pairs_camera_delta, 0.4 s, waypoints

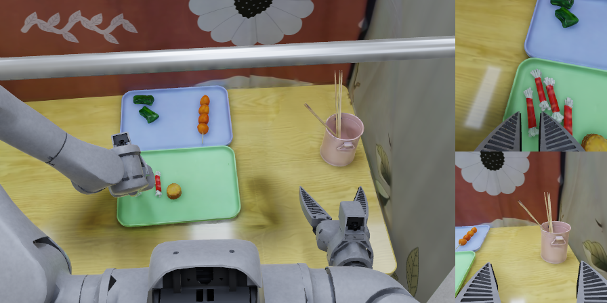R 227 90 1156, -1 -54 84, 100 0 2, 119. L -234 80 1303, -13 15 98, 96 -23 16, 25. Camera 1149, 0 -58 -81

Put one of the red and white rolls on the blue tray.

R: grip=-1 | L: position x=-1 y=+2 z=+13 rotation rx=+0.0 ry=+0.6 rz=+0.8 grip=-1
